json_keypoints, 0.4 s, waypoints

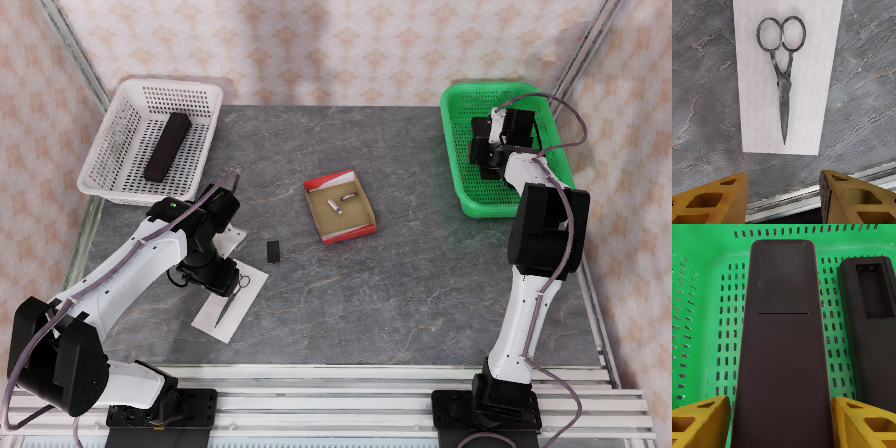R 584 -384 61, 69 -2 -73, -4 -100 -1, 47. L 209 211 115, -1 0 -100, -38 -92 0, 35. Camera -140 -20 981, 49 0 -87, 1 -100 0
{"right": {"points": [501.5, -381.6, 147.9, 585.2, -350.6, 61.0, 582.4, -417.3, 60.2]}, "left": {"points": [209.6, 210.7, 234.8, 198.0, 185.1, 114.9, 219.2, 236.3, 114.7]}}

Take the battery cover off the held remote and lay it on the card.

{"right": {"points": [497.3, -378.8, 213.4, 587.7, -372.7, 134.1, 586.9, -392.7, 134.2]}, "left": {"points": [209.4, 211.1, 235.5, 197.5, 185.5, 115.6, 219.0, 237.0, 115.5]}}
